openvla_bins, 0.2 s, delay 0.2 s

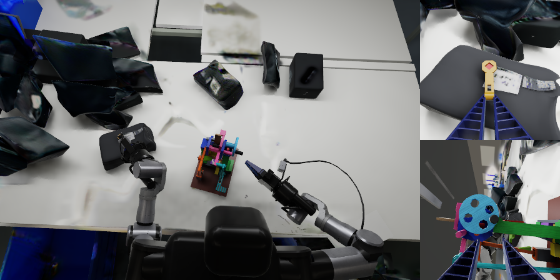R 162 98 1120, -70 -68 21, 2 27 96, 35. L -397 23 1256, -59 -38 72, 73 -63 27, 14. Camera 1298, 2 -38 -93

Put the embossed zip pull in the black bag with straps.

128 128 128 128 128 128 89 128 129 130 128 128 128 0
